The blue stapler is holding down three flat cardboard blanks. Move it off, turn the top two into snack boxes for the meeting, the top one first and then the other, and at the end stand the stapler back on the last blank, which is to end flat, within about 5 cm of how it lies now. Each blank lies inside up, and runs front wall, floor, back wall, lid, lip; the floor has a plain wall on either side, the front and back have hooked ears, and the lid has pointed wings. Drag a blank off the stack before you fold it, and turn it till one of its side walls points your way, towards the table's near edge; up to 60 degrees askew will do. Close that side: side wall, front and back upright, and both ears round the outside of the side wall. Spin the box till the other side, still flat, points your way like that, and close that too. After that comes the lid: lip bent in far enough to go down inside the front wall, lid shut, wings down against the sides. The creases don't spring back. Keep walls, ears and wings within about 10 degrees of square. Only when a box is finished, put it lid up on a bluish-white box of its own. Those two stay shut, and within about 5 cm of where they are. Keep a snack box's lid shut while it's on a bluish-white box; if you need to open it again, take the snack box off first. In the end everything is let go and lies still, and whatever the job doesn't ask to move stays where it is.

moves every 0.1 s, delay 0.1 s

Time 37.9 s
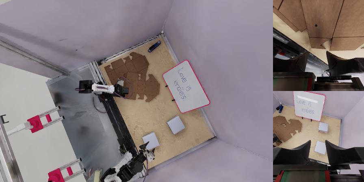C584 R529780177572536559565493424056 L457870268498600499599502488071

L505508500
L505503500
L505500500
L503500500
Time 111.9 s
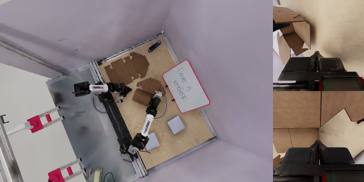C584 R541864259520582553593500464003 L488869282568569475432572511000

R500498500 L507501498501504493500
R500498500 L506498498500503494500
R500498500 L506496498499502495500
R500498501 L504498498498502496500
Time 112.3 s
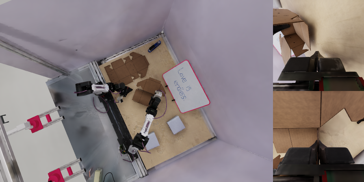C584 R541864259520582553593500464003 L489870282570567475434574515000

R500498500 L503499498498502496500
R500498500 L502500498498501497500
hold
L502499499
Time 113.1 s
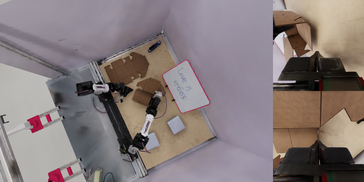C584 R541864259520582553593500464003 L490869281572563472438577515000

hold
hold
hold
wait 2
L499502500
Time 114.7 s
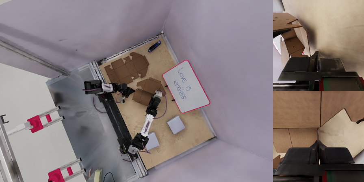C584 R541863259521582553593500464003 L495874279571563470438577516000

R501520502 L527466492497507490500
R502516504 L530465489497508490500
R503513505 L531469487498508492500
R502511504 L533476487498507494500
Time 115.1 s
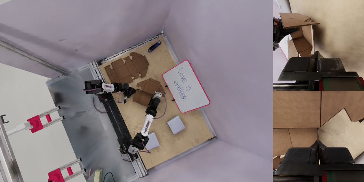C584 R541866258521583552593500463003 L501869278573559466442580516000

R502512503 L534482484499507496500
R501512502 L528489485499506497500
R501512502 L522491486499505498500
R500512502 L515492490499503498500
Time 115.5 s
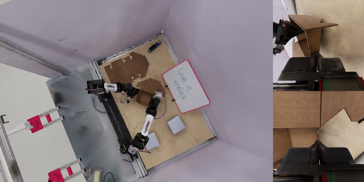C584 R542866259521582554593500463003 L509865276574556463446582517000

R500512501 L512491492499503497500
R499510500 L506492494499502496500
R499506499 L501494496499502496500
L488499501498503495500
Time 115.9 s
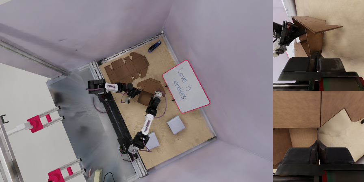C584 R542868259521582553593500463003 L510865276573557462446582518000

L475504505498503494500
L472504508498503493500
L476498514498501491500
L482492518497501488500
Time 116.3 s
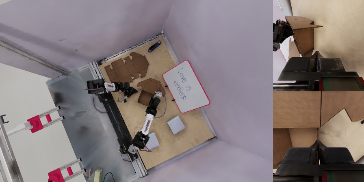C584 R542868259521582553593500463003 L500871278572557461443581514000

L488490524495498490500
L494490526494496492500
L509488523498497492500
L517490521503497493500
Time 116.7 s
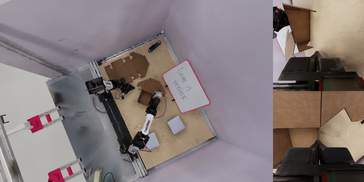C584 R542868259521582553593500463003 L494872287577552465445584504000

L526492514503500494500
L534490512503502493500
L538487506500506493500
L537487497497510494500
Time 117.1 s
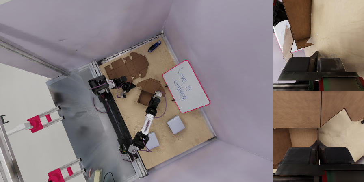C584 R542868259521582553593500463003 L499873291579552466446584503000

L526487483498513495500
L516490471500514496500
L506494460502515497500
L505494456503515497500
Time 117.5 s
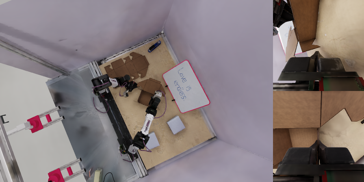C584 R542868259521582553593500463003 L506870289578548460449586506000

L505493458503514497500
L506491458504513496500
L506490459502513496500
R496500502 L505490460501513496500
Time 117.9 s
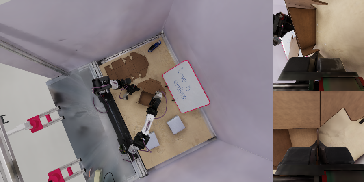C584 R543868258521582553593499464004 L507870283575550457449585512000

R494500503 L503490468499512496500
R495500503 L504490485499506496500
R496500502 L501490493499504497500
R497500502 L497490493500503498500
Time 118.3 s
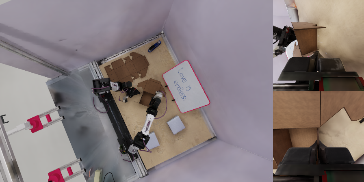C584 R543868258521582553593500463003 L507870274571551451451585518000

R497500502 L482489492500503500500
R498500501 L468488491501502502500
L466491492501502504500
L463494490501503507514
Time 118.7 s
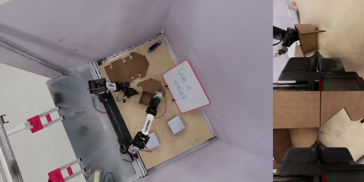C584 R542869259522582553593500462003 L502867273571551450451585518000

L461500487501504510506
L463506488501503511505
L460507482501505513500
L459508477501507516500
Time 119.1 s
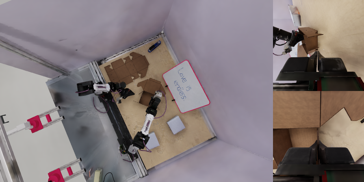C584 R542869259522582553593500462003 L494863271569552450450584519002

L466509480501507515505
L473506475501506515517
L482503470501505516517
L493495462501504516528
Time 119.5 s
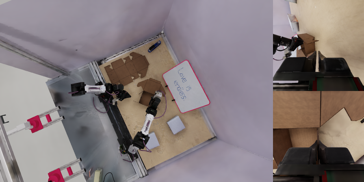C584 R542869259522582553593500462003 L484863264559560445442578523013

L504486460500502514518
L509487476501498510513
L515489483501496508514
L517493486501496508513
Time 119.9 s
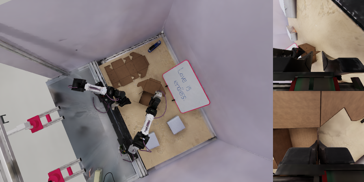C584 R542869259522582553593500462003 L483860251547565441437572529036

L516490487501497505510
L520487486500498502511
L520488490500498501511
L521490491500499502507
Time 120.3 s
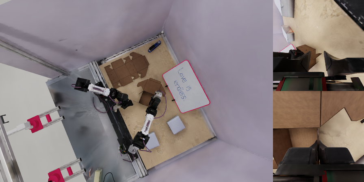C584 R542869259521582553593500463003 L485860248543570443430566528052

L519490492
L517490492500500500510
L514491493500500500510
L514491492500500500508
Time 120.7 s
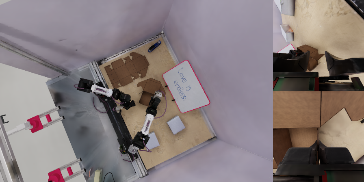C584 R542869259521582553593500463003 L490859247542571443428564528065

L515491492
L514491492
L513491492500500500500
L511491494
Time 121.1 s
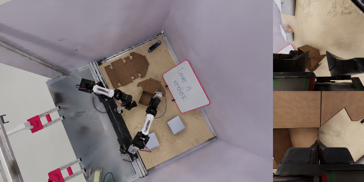C584 R542869259521582553593500463003 L493859246541572444427563527069

L509491494
L507493495
L506494495
L506494495
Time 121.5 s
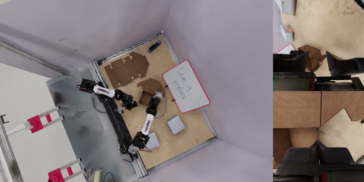C584 R542869259521582553593500463003 L494859246541572444427563527069

L506493495
L505493496
L503496498
hold
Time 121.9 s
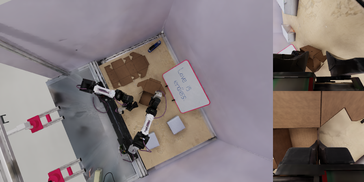C584 R542869259521582553593500463003 L495857245541571443428563527069

hold
hold
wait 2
L510501509500501501500
L520502518500501502500
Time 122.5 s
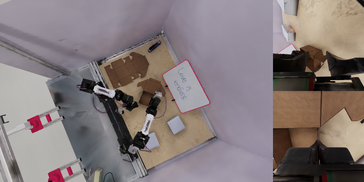C584 R542869259521582553593500463003 L496857245541572444427563527069

L529502526501502504500
L531501531500503505500
L525500526501506509500
L520499522501507512500
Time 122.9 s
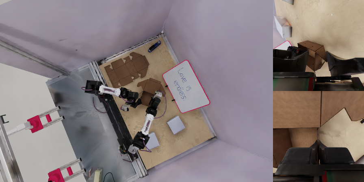C584 R542868259521582553593500463003 L505858253538575447422557526069

R500500500501500500514 L508504515503508518500
R500500500501500500506 L498510512505506523500
R500500500501500500524 L489516509506505526500
R500498502501500500516 L484520508507504528500
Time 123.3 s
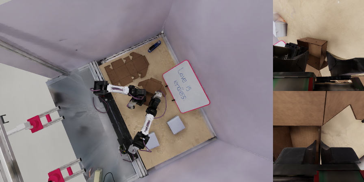C584 R542869258521583552593500463013 L513858258525582448416545530069

R501486501504500503521 L481520508508503528507
R502474499507500506508 L480518508508503527507
R502460495510500509500 L480514506507503522512
R504446491512500511496 L480511505506502519508
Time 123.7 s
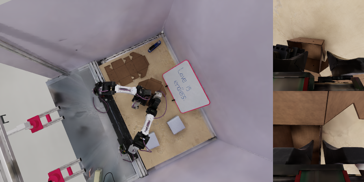C584 R541869258517583554593504464034 L514863260506588453408523533077

R503434490514500512500 L480509503505502516505
R495433485515500512476 L484508505504502514505
R488439480514500513478 L487508507503502513500
R483444475513501513484 L488508508503501512500
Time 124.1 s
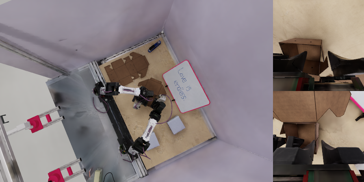C584 R543856254510578562592517464018 L512865260495590457407511535085

R484460479509501511500 L487506506502502510500
R486471485506500508491 L489505511502501508500
R489480490505500506491 L492504516502501508500
R490488492503500505500 L493504515501501506485
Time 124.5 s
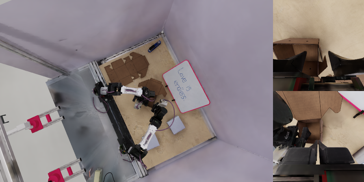C584 R541845249504573569590527466002 L512867261489591460406504535087

R494488493502501504500 L493504513500501505485
R497485497503501502500 L489503510500502505489
R498484498503501501500 L489501507500502505500
R499484498503501501500 L489501506500502504500
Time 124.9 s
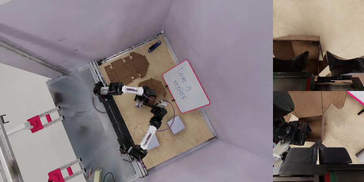C584 R539846247502573568589530466000 L513867263488591460406503535073

R499484498503501501500 L490502505500502504500
R499485499503501500500 L491502505499501504476
R500489500 L493502504500501503476
R500495501 L495502502500500502482
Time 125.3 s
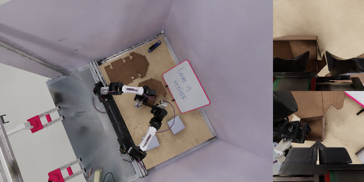C584 R539843247502572570589531466000 L511867264485591461407500536058

L497501500
R500502501 L498501499
R501502501
R501502501
R501502501 L499501499500500500476
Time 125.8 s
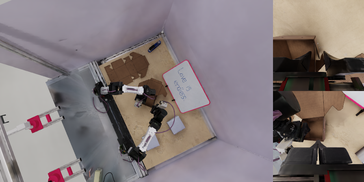C584 R538841247502571570589531466000 L511868265484591461407500536049

L499500499500500500476
R501502501 L500500499500500500483
hold
hold
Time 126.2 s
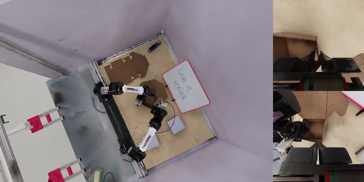C584 R538841247502571570589531466000 L510868265484590461407499536025

hold
hold
L501500499500500500480
L501499499500500500480
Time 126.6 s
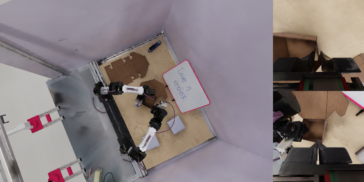C584 R538841247502571570589531466000 L510868265484590461407499536025

L501499499500500500487
hold
hold
hold
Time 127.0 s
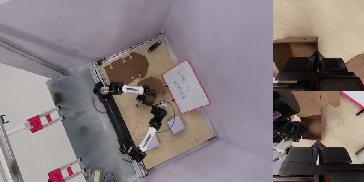C584 R538842247502571570589531466000 L510868265484590460407499536004

L500500500500500500496
hold
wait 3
L500500499500500500514
L500500500500500500514
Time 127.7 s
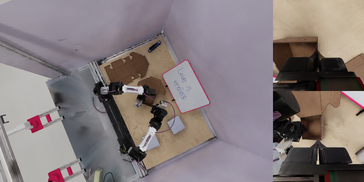C584 R539842247502571570589531466000 L510868265484590461407499536004

L500500500500500500513
hold
hold
hold
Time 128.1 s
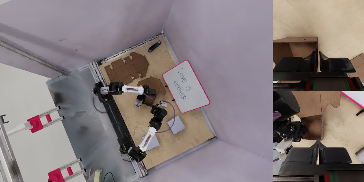C584 R539842247502571570589531466000 L510868265484590461407499536017

hold
L500496500500500499515
L499491499500500498515
L497477499501500494510
L495462499501500491500
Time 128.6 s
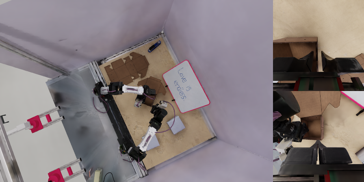C584 R539842247502571570589531466000 L510868265484590461407499536031

L493449499502500487500
L495452499501500488500
L490463500499496487500
L485477502497493487500
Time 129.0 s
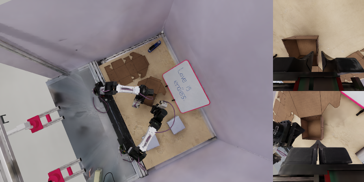C584 R539842247502571570589531466000 L510857265492592461407508537031

L480488504493487486500
L485485505489483482500
L492483506485479480504
L496484506482477481500
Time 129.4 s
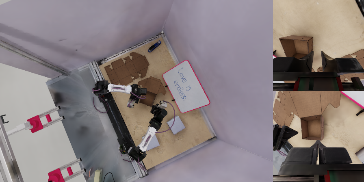C584 R539842247502571570589531466000 L499854265504591458405516527032

L498486505480477482505
L498488504479477484500
L498487504479477485500
L499486505479477485500
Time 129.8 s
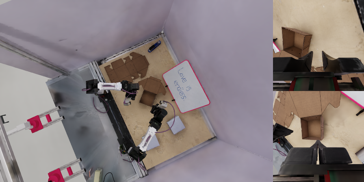C584 R539842247502571570589531466000 L492854268524583449404529502036

L502485506478478487500
R500500500 L504485508477478489500
R498499500 L507484510476479492500
R497498500500500499500 L507485511475481494500
